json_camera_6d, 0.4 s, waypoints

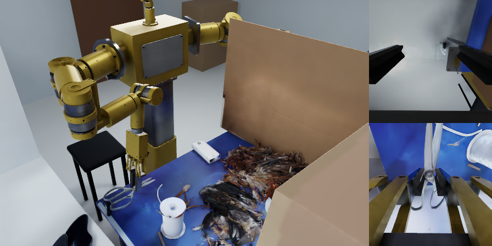R -190 246 1156, -7 95 30, 70 26 -66, 19. L 481 -91 1591, 2 82 58, -74 40 -55, 91. Camera 966, 0 -83 -56
{"right": {"position": [-0.190, 0.246, 1.156], "rotation": [0.710, -0.168, 0.683, 0.701, 0.261, -0.664], "gripper": 0.019}, "left": {"position": [0.481, -0.091, 1.591], "rotation": [0.676, 0.417, -0.607, -0.736, 0.400, -0.546], "gripper": 0.091}}

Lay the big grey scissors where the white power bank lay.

{"right": {"position": [-0.194, 0.189, 1.135], "rotation": [0.713, -0.171, 0.680, 0.699, 0.248, -0.671], "gripper": 0.000}, "left": {"position": [0.481, -0.091, 1.591], "rotation": [0.676, 0.417, -0.607, -0.737, 0.399, -0.546], "gripper": 0.091}}
